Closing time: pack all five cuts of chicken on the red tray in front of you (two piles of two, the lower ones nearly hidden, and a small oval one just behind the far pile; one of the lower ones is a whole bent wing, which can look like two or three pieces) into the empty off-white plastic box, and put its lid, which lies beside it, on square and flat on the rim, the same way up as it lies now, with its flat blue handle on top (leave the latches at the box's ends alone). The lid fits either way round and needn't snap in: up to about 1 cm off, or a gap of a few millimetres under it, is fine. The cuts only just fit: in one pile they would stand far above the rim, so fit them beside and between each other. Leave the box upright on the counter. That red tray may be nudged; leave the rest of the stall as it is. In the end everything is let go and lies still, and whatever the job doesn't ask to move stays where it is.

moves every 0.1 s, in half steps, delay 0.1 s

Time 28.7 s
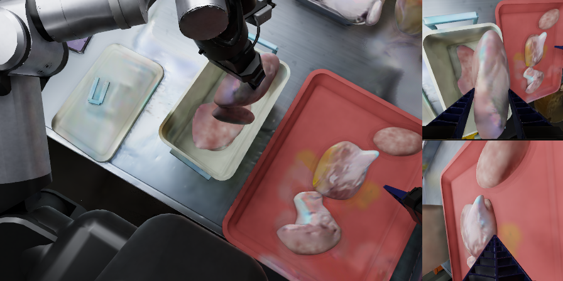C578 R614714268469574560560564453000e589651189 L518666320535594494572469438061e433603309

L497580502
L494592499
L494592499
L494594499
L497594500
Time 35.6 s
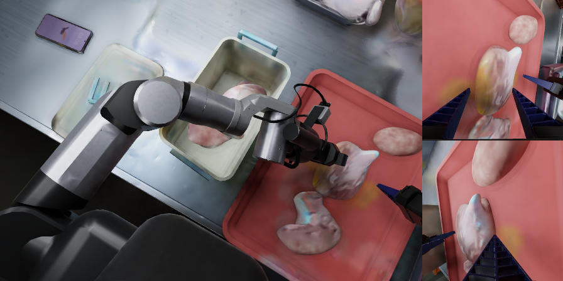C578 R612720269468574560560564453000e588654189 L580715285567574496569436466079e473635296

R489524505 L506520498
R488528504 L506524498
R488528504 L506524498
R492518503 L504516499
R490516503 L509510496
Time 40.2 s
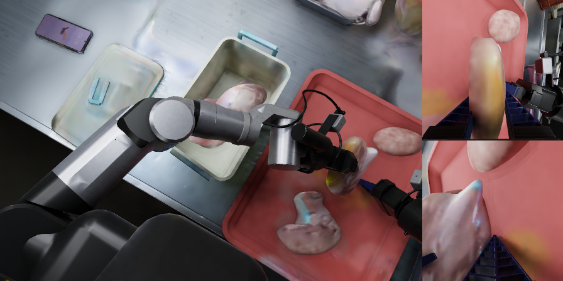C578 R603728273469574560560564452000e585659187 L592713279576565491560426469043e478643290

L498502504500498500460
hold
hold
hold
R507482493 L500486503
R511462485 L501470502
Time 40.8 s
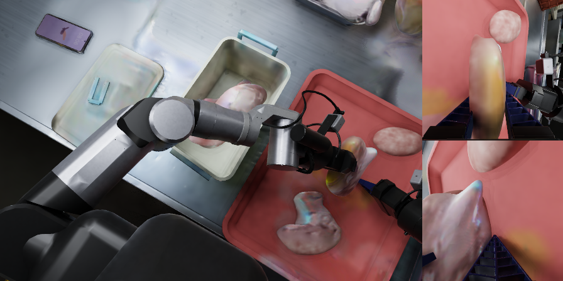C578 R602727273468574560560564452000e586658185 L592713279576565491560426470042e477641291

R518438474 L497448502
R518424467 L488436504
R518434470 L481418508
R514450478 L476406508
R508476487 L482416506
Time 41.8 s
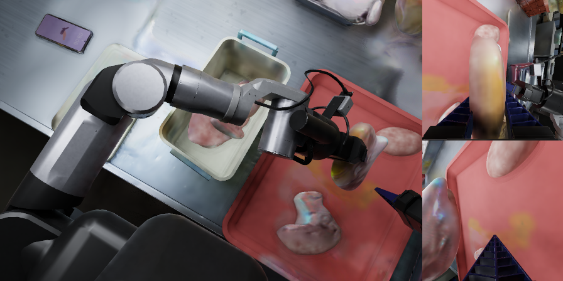C578 R606710266469574560560564452000e589650178 L586688282576565491560426470042e470624299

hold
hold
hold
hold
L482492506501502502490
L463484510504504502490
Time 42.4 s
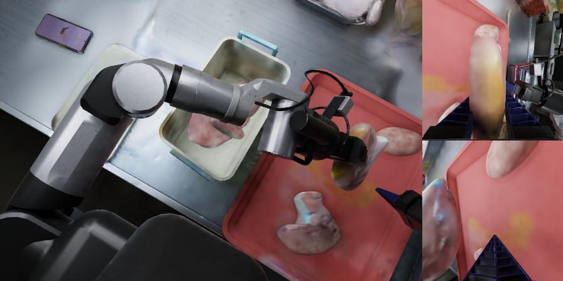C578 R607710266469574560560564452000e589650178 L585687282575565491560426469042e467622301

L435474515508504504490
L412470514509506506490
R491502487497496502514 L398468516510508507490
R478502474494492505510 L396468516509508509490
R466504456487486507526 L396468516510508507490
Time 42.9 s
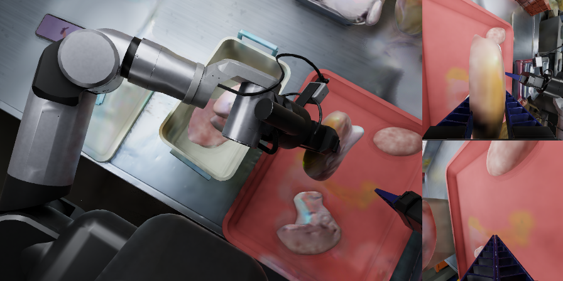C578 R605710263466574558560564452011e589649178 L563679288571570493562432461042e450612307

R455506441484480509519 L398464516510508507490
R448508431481476511534 L397462515510508507490
R443510425479476512525 L398462516509508506490
R441508424479476512534 L397464518509508506490
R442510423478474511523 L398464519510506507490
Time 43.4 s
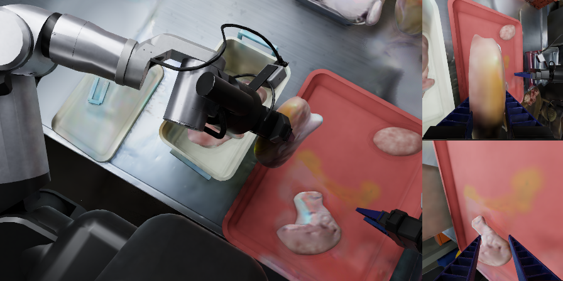C578 R592711246449578536564563455061e589647175 L535670293566575495564440451042e426603308

R446508428481476511514 L396472520512506506490
R450506435483478510500 L396482520511508505490
R461506449486484508500 L408496517507506507490
R470506462491488504500e504478492 L422502515506504505490
R485504479495494504500e506474495 L444506508505504504490
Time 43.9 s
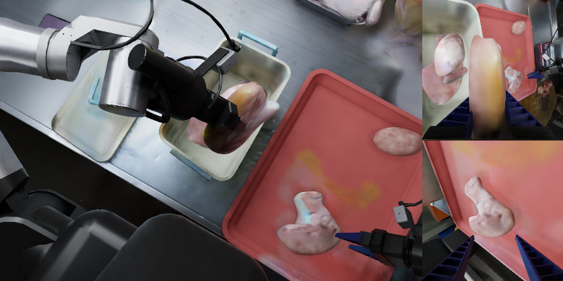C578 R581712232439577517566562458075e589645174 L512665298563578498563448443042e406600303

R496504491 L459510508
L478528501
L491544501
L495570496
Re506484501 L498586497
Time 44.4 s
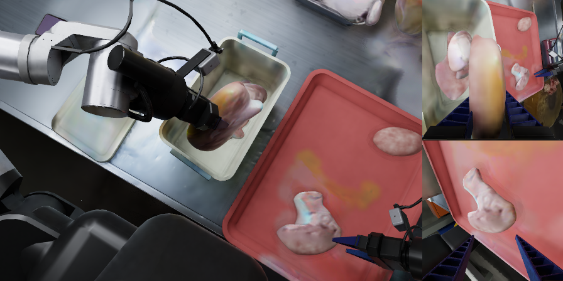C578 R580712230438577515566562458075e590642173 L506673300562578500563450440042e399603302

Re506480501 L495594494
L495592494
L494582495
L494570495
L498554497
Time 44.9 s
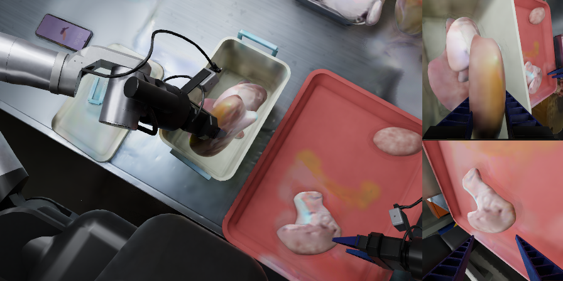C578 R580712230438577514566562458075e591640173 L505693300562579500563450441042e403610306

L498544497
L496534498
Re504484502 L493532497
Re504484502 L493524497
L492516499
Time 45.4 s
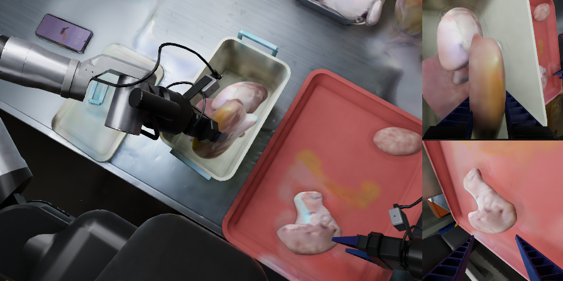C578 R580712230438577515566562458075e591639174 L506699299563578499562449440042e405613307

L491510501
L491510501
L491510501
L493510500
L493510500
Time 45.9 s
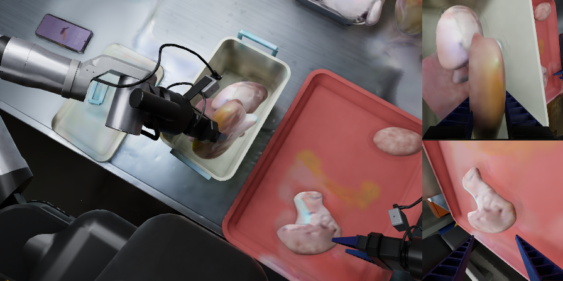C578 R580712230438577514566562458075e591638174 L506700299562578499562449440042e405614307

L494508502
L494506502
L497504502
L497504502
L497502502
hold
L498502501501500502514
L500502500501500502514
L500500500501500502511
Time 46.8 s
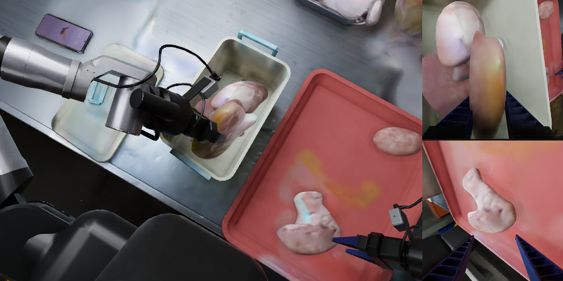C578 R580712230438577515566562458075e591638174 L504702300560580500565451442054e404613307

L513488493
L504476492
L496464491
L485452493
L479446491
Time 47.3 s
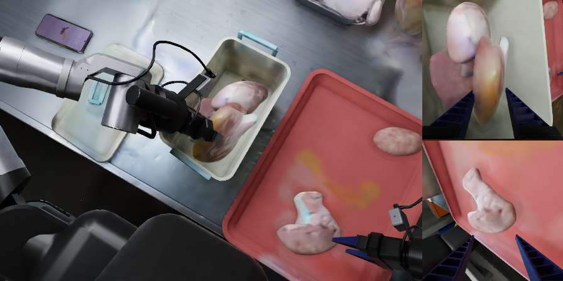C578 R580712230438577515566562458075e591638174 L501698300559580500565451442055e400611304

L468430493
L458420493
L465430496
L472444495
L485460493
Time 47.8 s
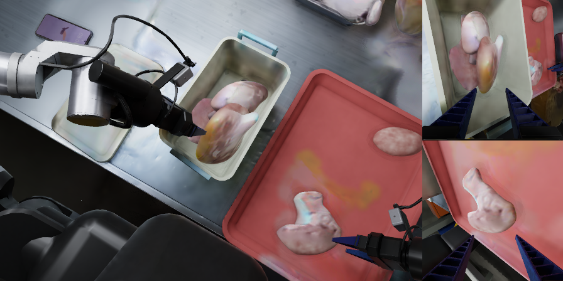C578 R580712230438577515566562458075e591638174 L490682300560580499565451442055e389604296

L496468491
L513478481500504500495
L527486476498504501495
L545490463497504502489
L558490453495504504491
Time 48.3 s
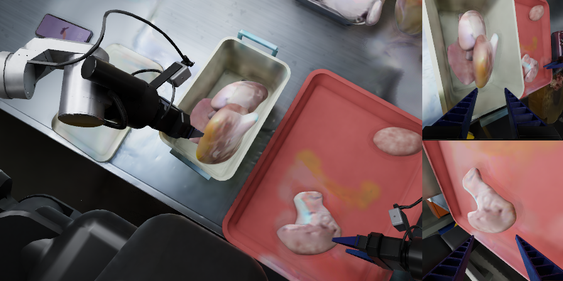C578 R580712230438577515566562458075e591638174 L492679296559581498566451443049e390603295

L576492438492506506483
L586496431490506507487
L591500427491508509481
L591502427491506509487
L586520431492506506484
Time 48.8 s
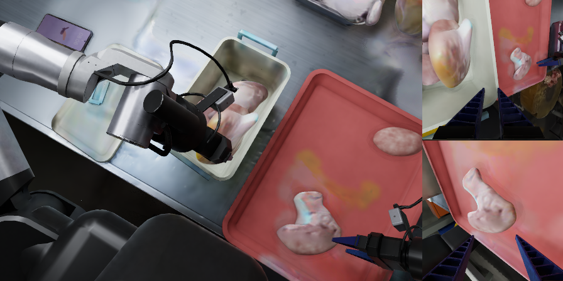C578 R580712230438577515566562458075e591638174 L511680280551585489569451446023e415603307

L581536434492506506489
L572554436490504507491
L569562443492504506500
L565572443490502507496
L565574443490502507500
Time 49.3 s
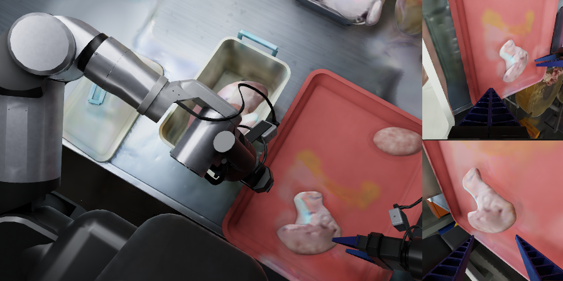C578 R580712230438577515566562458075e591638174 L530693265545587481571452448001e445609308

L560572447492502506500
L558570451492502506500
L544556461494502505500
L533540471494502502500
L520518483
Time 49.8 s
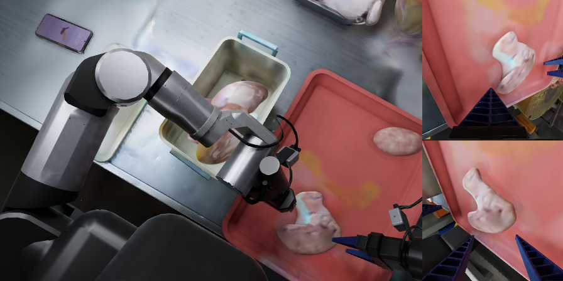C578 R580712230438577515566562458075e591638174 L544712254539589474573454450000e464621303

L509502489
L504496492
L503496490
L503496490
L503496490
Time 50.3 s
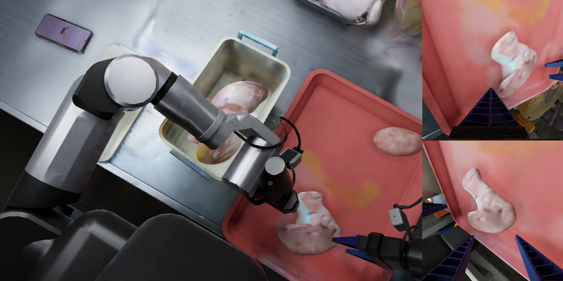C578 R580712230438577515566562458075e591638174 L545712253539589474573453450000e466624302

L503496493
L502496496
L500496497
hold
hold
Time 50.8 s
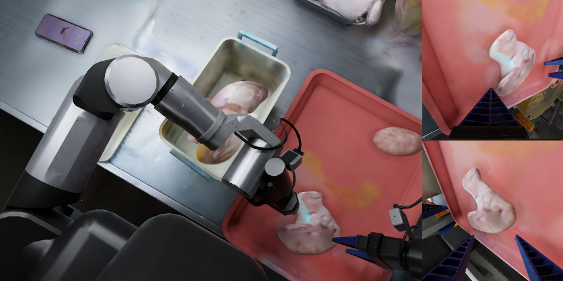C578 R580712230438577515566562458075e591638174 L545712252539588473573453450000e466624302

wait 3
R497510500 L504512499
R496518501 L506524498
R494524502 L503532498
R494524502 L503534498
R495520504 L502528496
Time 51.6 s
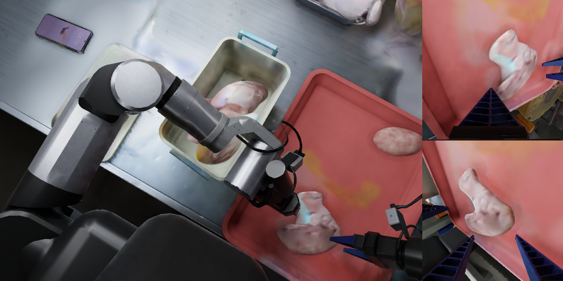C578 R579716230438577515566562458075e591640174 L547716252539588473573453450000e468626301

R495518504 L500528497
R494520502 L502530499
R494520502 L503534498
R492520503 L503532498
R495516504 L502528499
